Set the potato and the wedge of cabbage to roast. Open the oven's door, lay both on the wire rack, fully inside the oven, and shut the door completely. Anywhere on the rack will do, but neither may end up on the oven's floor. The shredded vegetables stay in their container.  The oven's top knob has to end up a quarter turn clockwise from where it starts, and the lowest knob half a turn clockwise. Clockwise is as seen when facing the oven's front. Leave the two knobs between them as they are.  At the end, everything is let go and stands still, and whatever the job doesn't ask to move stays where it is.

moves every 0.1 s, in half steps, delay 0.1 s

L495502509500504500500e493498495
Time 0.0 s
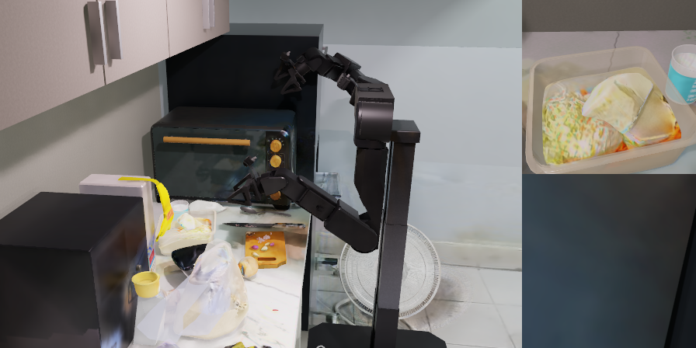C520 R513595770423563510479460589099e596583825 L469661648408535515517501599099e575687618

L481512531497516496500e473494484
L461528559491532491500e442488469
L442542572486546488500e411476451
L436556571481552483500e395462437
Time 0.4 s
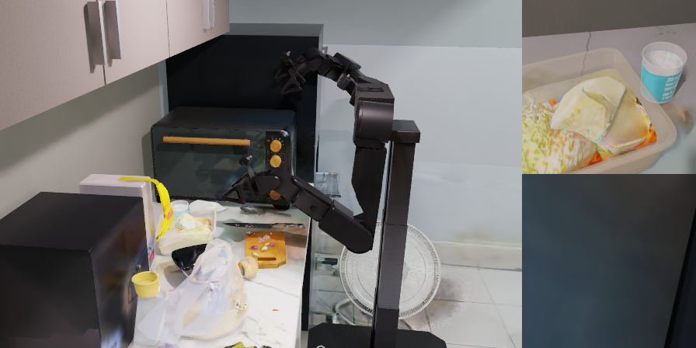C520 R513595770423563510479460589099e596583825 L465663657412538529532503595099e568685615

L434568557477554479500e384448431
L437572534474554478500e379432426
L437570496472546474500e385416423
L437564459473538472500e395406423
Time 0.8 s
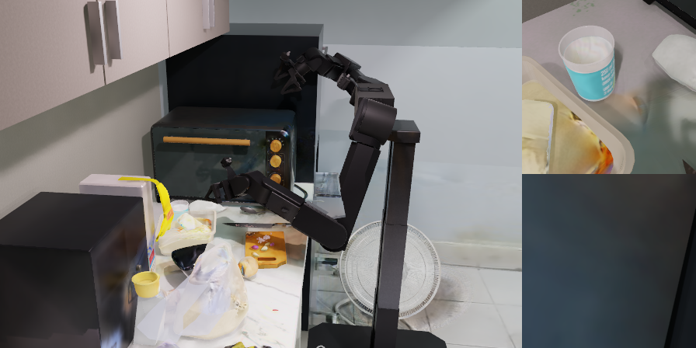C520 R513595770423563510479460589099e596583825 L454672670435552555568508573099e546675602

L438548429476528473500e408398427
L440534402480518477500e426398431
L448520391484510478500e446406438
L457508393489504481500e462418451
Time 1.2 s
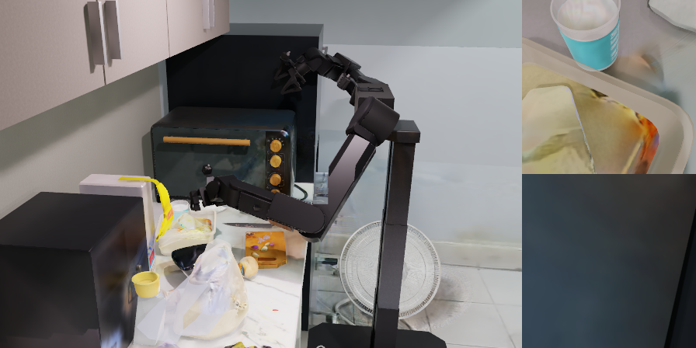C520 R513595770423563510479460589099e596583825 L444677660457567560584505554099e529656589

L468500412494500487500e474438464
L481502440496498490500e486462478
L491506471497498494500e495484491
L499508492
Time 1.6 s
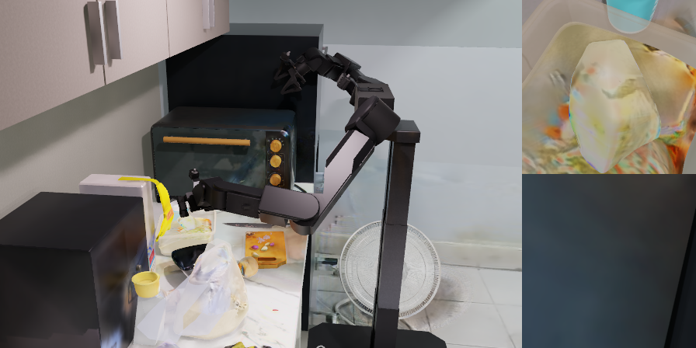C520 R513595770423563510479460589099e596583825 L439676646463572559585501552099e524645583

L502506498
L501504496
L501504496
L501504496
L501504496
L499502496
L499502496
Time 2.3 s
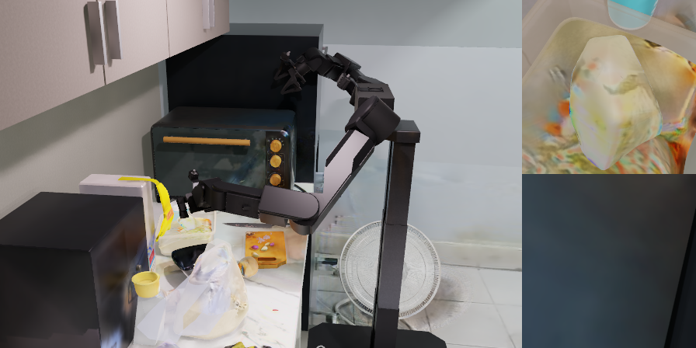C520 R513595770423563510479460589099e596583825 L439677646464573558585501552099e524645583

hold
hold
hold
hold
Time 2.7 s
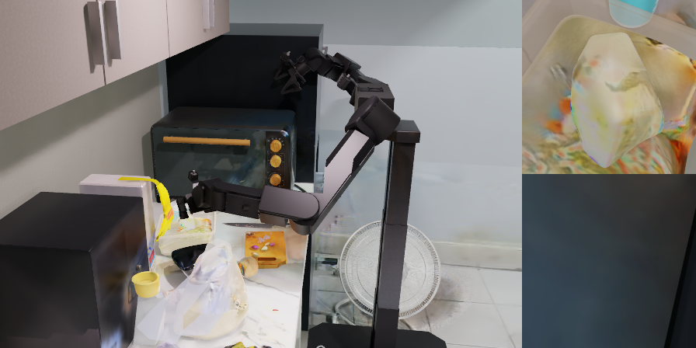C520 R513595770423563510479460589099e596583825 L439677646464573558585500553099e524645583

hold
L494514511500500500493
L487530520500500500493
L482540529500500500495
L484542541
L491526534
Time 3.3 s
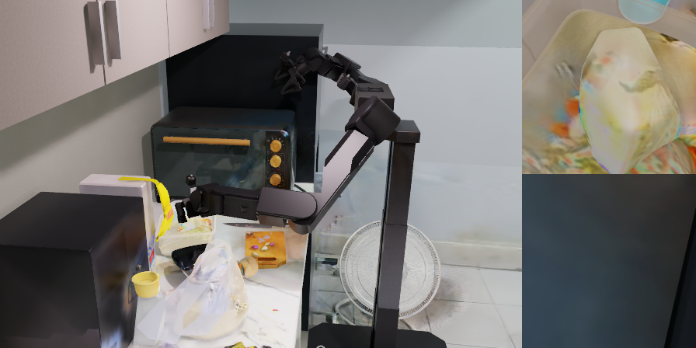C520 R513595770423563510479460589099e596583825 L436682647463573558585501553092e522645584

L492522526
L488520524
L488524528
L496516529
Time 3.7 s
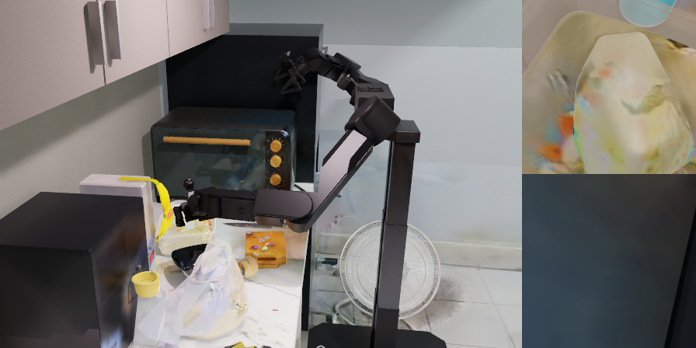C520 R513595770423563510479460589099e596583825 L434687650463573558584501554092e520646588

L497512521
L495512517
L493514521
L496512525
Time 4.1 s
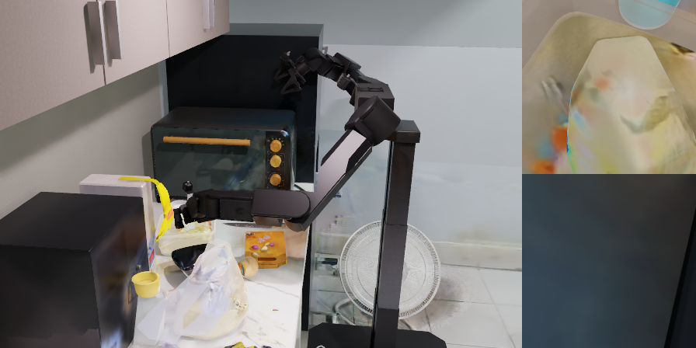C520 R513595770423563510479460589099e596583825 L433689652463573558584500554092e519647590

L496512525
L495512521
L497510519
L500504516
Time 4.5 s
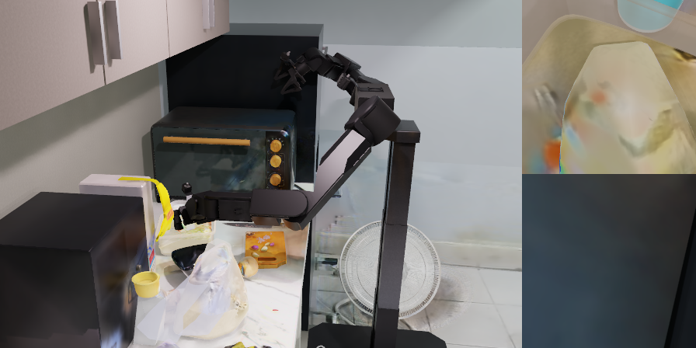C520 R513595770423563510479460589099e596583825 L432691654463573558584500554092e517647592

L500500512
L500500514
L500500512
L500500512
L500500510
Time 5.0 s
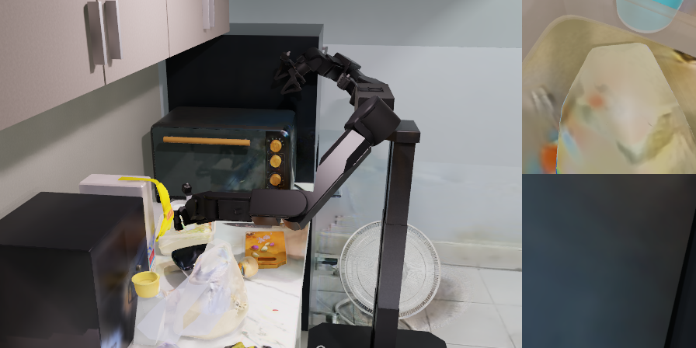C520 R513595770423563510479460589099e596583825 L432692654463573558585500553092e517647593

L501500506
hold
hold
hold
L500500502500500500460
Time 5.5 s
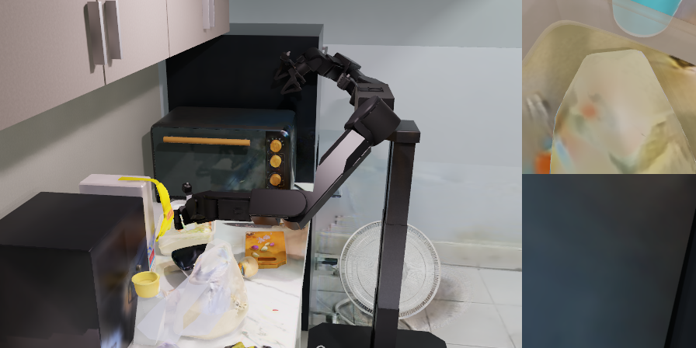C520 R513595770423563510479460589099e596583825 L432692655463573558585500553092e517647594

L500500502500500500460
L500500502500500500460
L500500502500500500460
L500500502500500500460
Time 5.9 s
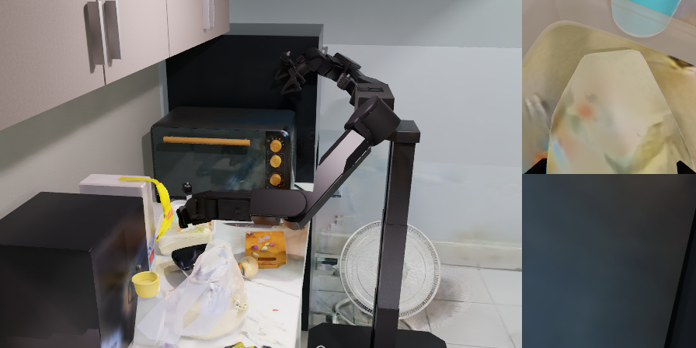C520 R513595770423563510479460589099e596583825 L432692655464573558585500553059e517647594

L500500502500500500460
L502458502502500502490
L506416501504500501490
L509384505507500507490
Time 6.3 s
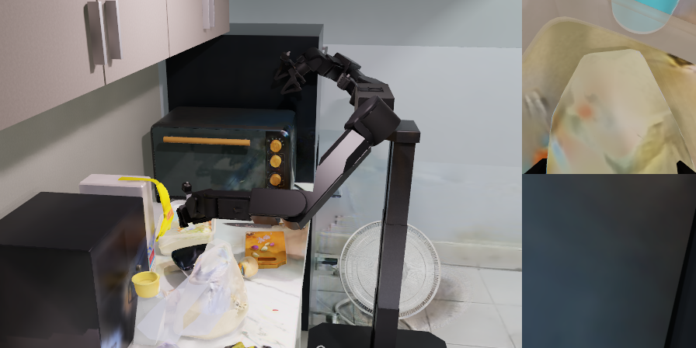C520 R513595770423563510479460589099e596583825 L433689656465574557585499553059e517647593

L507372503508500513490
L515376518508502511490
L524382537506502511490
L532382562506504511490
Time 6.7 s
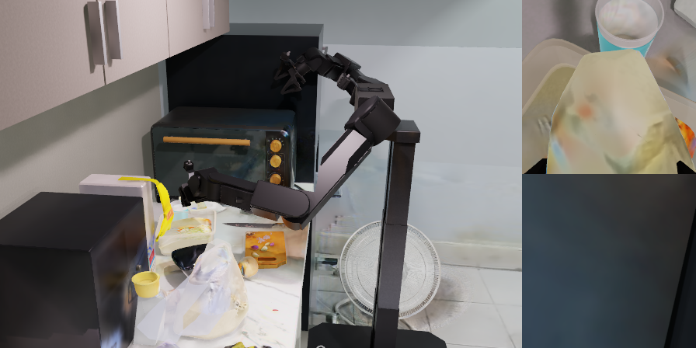C520 R513595770423563510479460589099e596583825 L435670658463572559584498555059e518647591

L540382575508506513490
L542386585508506513490
L547390592510508511490
L546388590510508511490
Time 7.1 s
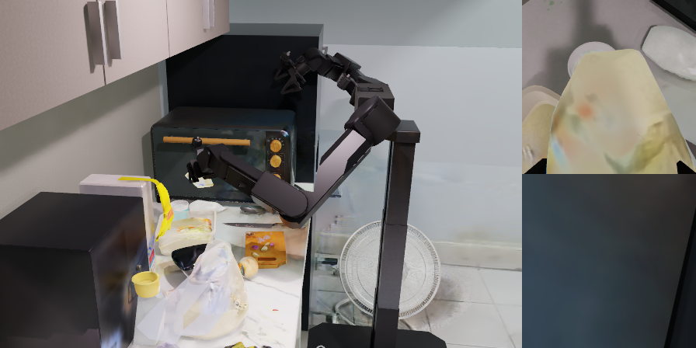C520 R513595770423563510479460589099e596583825 L442653670461570560583499556059e516647594

L545390582508506511490
L547392582508506511490e462464526
L549396583508506511490e457452525
L551404583502508510490
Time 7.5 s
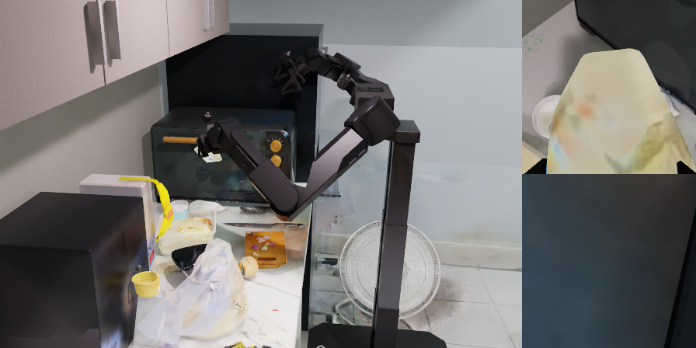C520 R513595770423563510479460589099e596583825 L449636685459566563583498556059e510645602

L550412587503510508490
L549430592503514506490e456450545
L538448577501512506490e460440531
L532458562495510505490
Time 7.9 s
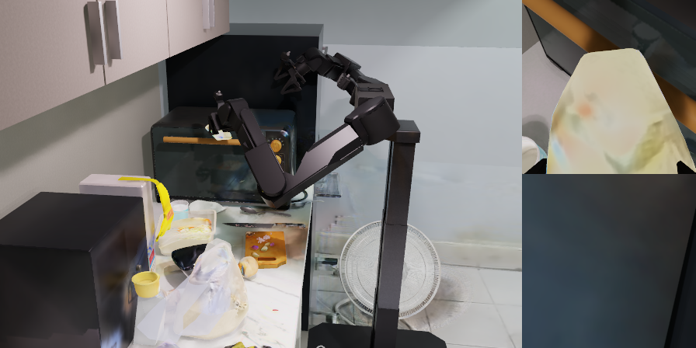C520 R513595770423563510479460589099e596583825 L457622702461564566586498552059e502637611

L520472535498504502490
L524478551500510502490e477456520
L525482559498510500490e473444522
L522476563492510503490
